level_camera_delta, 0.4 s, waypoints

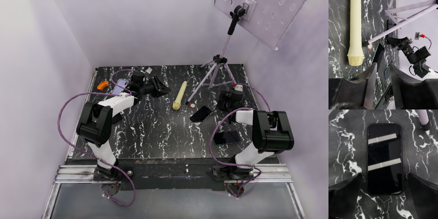R 373 820 523, 19 57 80, 97 1 -24, 90. L 1 692 536, 79 35 49, 46 -88 -11, 25. Camera 851, -2 86 51, 100 2 0

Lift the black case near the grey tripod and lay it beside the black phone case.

R502514510502500501501 L500500500500500500499
